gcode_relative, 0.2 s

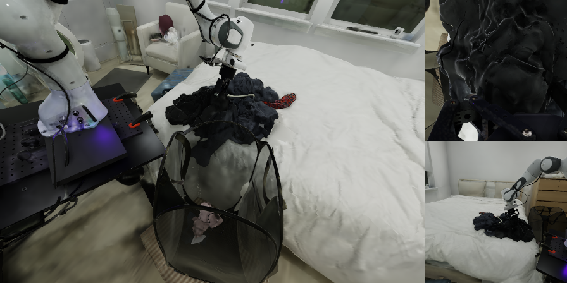R 540 -176 176, -37 -7 -93, 82 44 -36, 88. Camera 49 -698 638, 47 49 -74, 79 -61 9

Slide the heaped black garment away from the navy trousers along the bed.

G91 G1 X-0.1 Y0.1 Z-0.4 A0.0 B0.0 C0.0 S87.4
